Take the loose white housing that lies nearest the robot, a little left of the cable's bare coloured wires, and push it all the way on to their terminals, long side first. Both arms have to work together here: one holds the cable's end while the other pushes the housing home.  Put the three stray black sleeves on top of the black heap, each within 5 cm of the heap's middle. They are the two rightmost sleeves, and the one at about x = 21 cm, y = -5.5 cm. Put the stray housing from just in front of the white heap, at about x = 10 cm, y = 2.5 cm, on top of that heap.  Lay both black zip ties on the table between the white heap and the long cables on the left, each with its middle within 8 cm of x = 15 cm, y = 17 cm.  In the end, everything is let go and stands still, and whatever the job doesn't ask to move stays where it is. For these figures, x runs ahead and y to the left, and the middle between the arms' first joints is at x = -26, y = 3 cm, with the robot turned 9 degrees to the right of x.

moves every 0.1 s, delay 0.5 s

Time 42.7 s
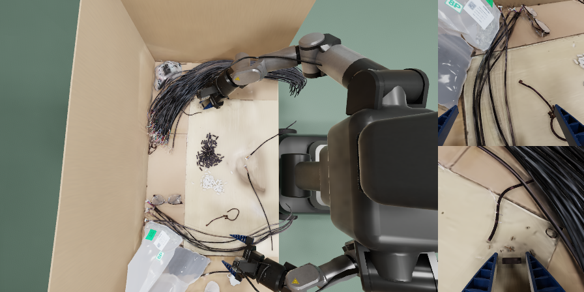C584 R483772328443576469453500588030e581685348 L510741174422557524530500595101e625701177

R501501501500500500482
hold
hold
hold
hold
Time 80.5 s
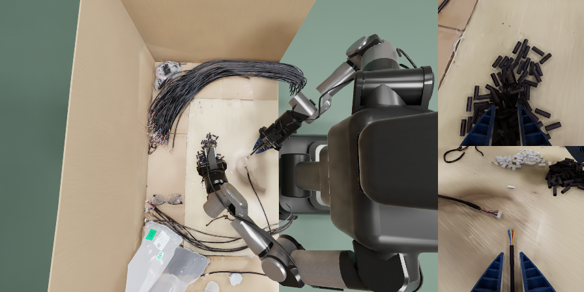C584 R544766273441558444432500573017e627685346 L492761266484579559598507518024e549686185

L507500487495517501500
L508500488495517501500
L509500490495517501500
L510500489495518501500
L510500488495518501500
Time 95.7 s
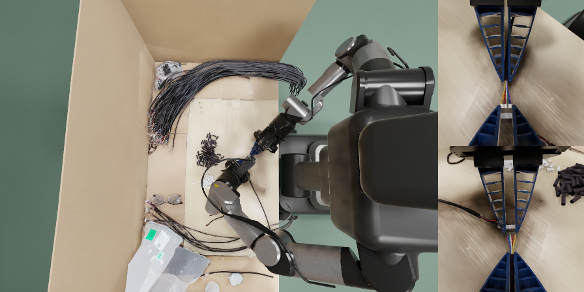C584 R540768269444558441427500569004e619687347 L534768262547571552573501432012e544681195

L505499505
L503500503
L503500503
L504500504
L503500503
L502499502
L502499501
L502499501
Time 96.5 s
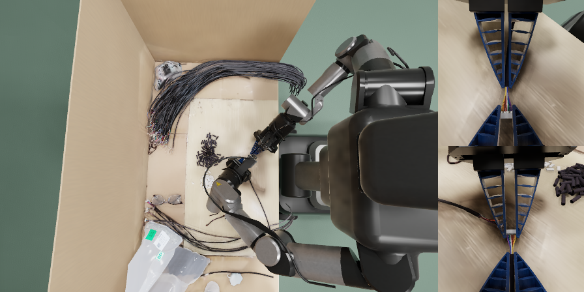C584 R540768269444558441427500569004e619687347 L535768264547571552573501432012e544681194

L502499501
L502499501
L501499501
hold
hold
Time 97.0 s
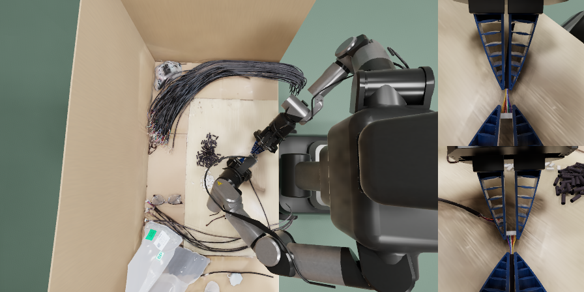C584 R540768269444558441427500569004e619687347 L535768264547571552573501432012e544681194

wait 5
L501500501500500500516
L501500501500500500516
L500500501500500500512
R501502501 L498502497
R501501501 L498501498
hold
L498501499
hold
hold
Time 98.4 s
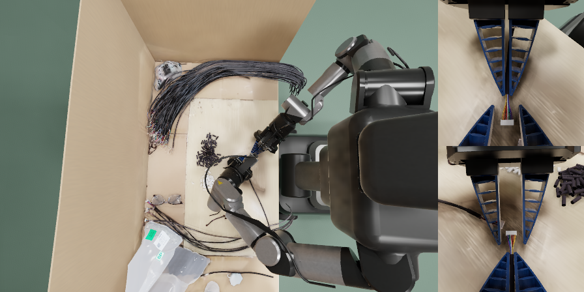C584 R540768269444557440427500569004e619688347 L536767265548571552573501432025e544681194

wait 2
L493491490
L486483480
R501503501500502500497 L482479474
R501505502500505500497 L485477476
R503506502500506500497 L488479478
R503505501500504499497 L493486486
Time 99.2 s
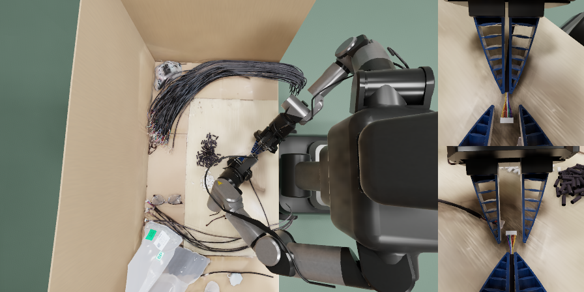C584 R540768269444557441427500569004e620688346 L536767264548571552573501431025e544680192

R502505501 L494489489
R501505500 L495488489
R501505500 L494488488
R500503499 L496490491
R499502498 L497493494
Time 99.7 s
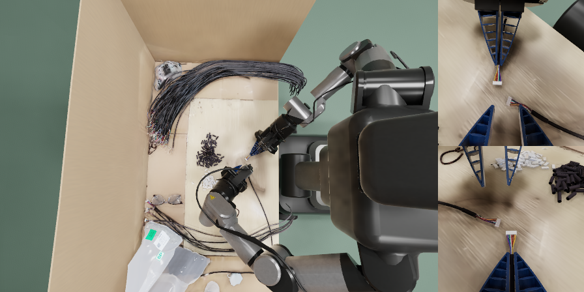C584 R540769269440557444431500573004e623689343 L529758252547571552573501432025e541675183

R499500498 L497494495
R499499498 L497495496e496491498
R499499498 L497495496e495491498
R499500498 L498497494
L498497495
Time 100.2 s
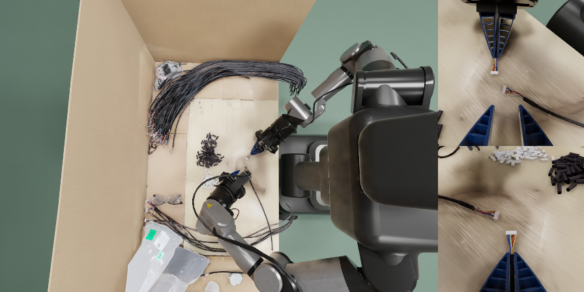C584 R541772270440558445432500573004e624689342 L526753247547571552573501432025e540672179

L498496497
L499496497
L499498498
hold
hold
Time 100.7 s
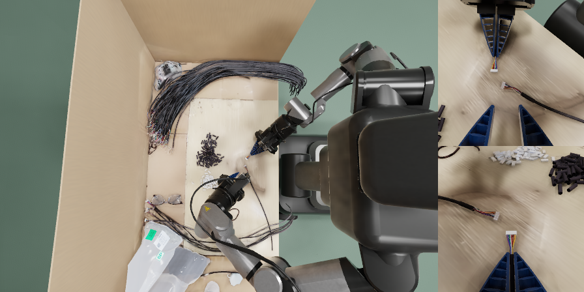C584 R541772270440558445432500573004e623690342 L525751246547571552573501432025e539670177

hold
hold
R500500500500500500519
R500500500500500500519
R500500500500500500513
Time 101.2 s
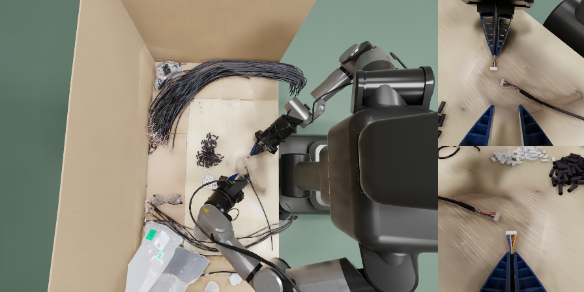C584 R541771270440558444432500573004e623690342 L525751244547571552573501432025e539669177

hold
hold
hold
hold
hold
hold
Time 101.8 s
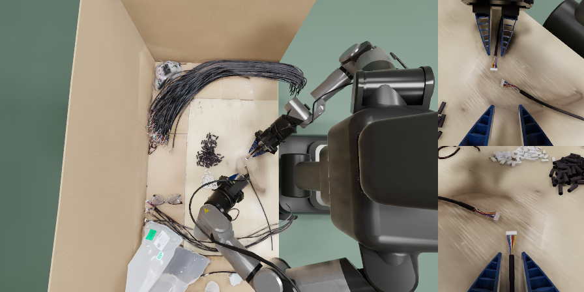C584 R541771270440558444432500573021e624689342 L525750245547571552573501432025e539669177

R500492500
R500484501
R504475508
R507471513
R508472516
R509475516
R509482514e513482509
R507486512e511485507
R505493508
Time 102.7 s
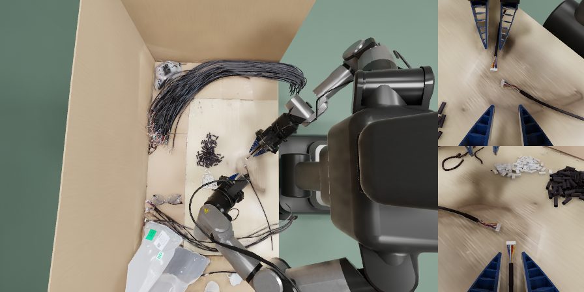C584 R541762271440557444431500573021e626686345 L525750245547571552573501432025e539669177

R503499504
R503502502
R502502502
R502502502
R502501502
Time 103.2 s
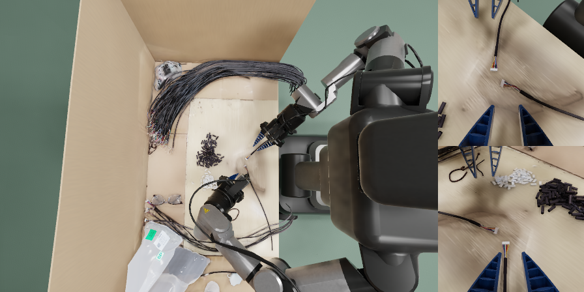C584 R543752276440557444432500573021e630678350 L525750245547571552573501432025e539669177

R502501502
hold
hold
hold
hold
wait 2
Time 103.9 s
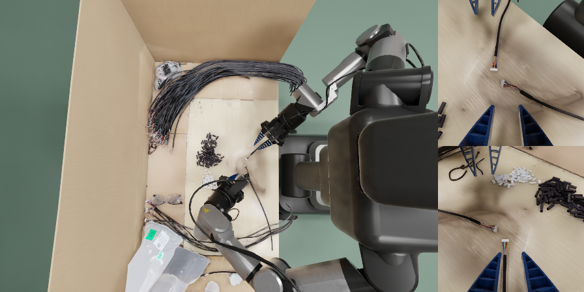C584 R544753277440558444432500573021e631678350 L525750245547571552573501432025e539669177

hold
hold
hold
hold
hold
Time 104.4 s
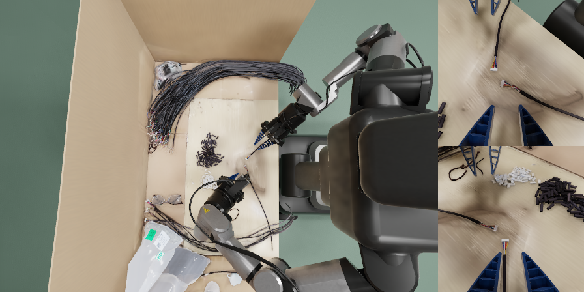C584 R544753277440558444432500573021e631678351 L525750245547571552573501432025e539669177

hold
hold
hold
hold
hold
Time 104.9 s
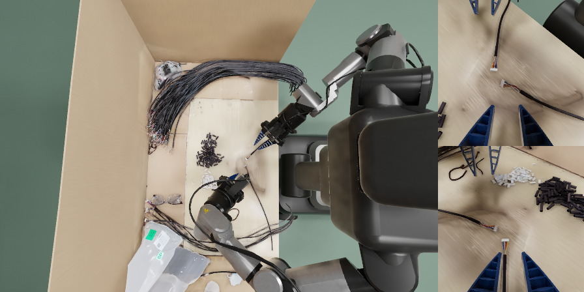C584 R544753277440558444432500573021e631678351 L525750245547571552573501432025e539669177

done
